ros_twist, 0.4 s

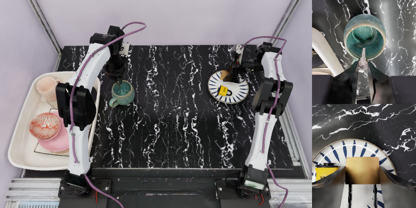R 531 -311 60, 25 84 -48, 94 -33 -9, 57. L 432 195 153, 25 -7 -97, -24 -97 0, 19. Camera -176 11 962, 51 2 -86, 1 -100 -2

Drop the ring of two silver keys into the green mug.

right_twist: {linear: {x: -0.002, y: 0.001, z: -0.051}, angular: {x: 0.00, y: -0.02, z: 0.00}}
right_gripper: {position: 0.017}
left_twist: {linear: {x: 0.001, y: -0.001, z: -0.094}, angular: {x: -0.01, y: -0.02, z: 0.00}}
left_gripper: {position: 0.000}
